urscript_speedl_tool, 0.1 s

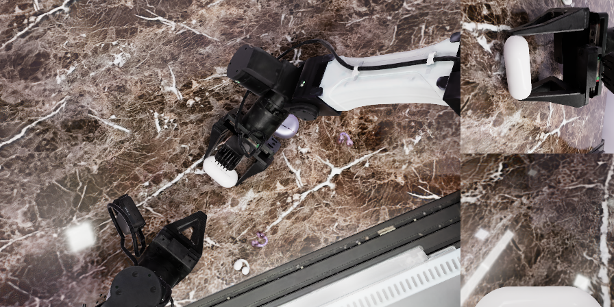R -13 737 116, -59 49 -64, -76 -7 64, 68. L -55 657 17, 48 53 70, 40 -84 35, 24. Camera 753, 0 98 19, 100 0 0

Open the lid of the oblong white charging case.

speedl(in_tool([0.000, 0.000, 0.000, 0.01, 0.00, -0.03]), a=5) # right
rq_move(83) # right
speedl(in_tool([0.017, -0.019, 0.010, 0.18, 0.10, -0.13]), a=5) # left
rq_move(193) # left
